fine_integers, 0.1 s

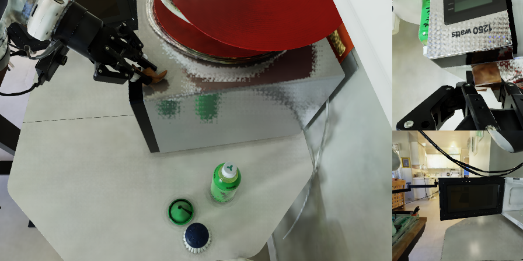R 758 -163 323, 77 -22 -60, 28 96 0, 24. Camera 846 -511 743, 1 45 -89, 100 -3 0
75807,-16259,32292,3169,22005,-1561,2388

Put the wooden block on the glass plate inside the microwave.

75637,-16222,32538,3160,22013,-1533,5
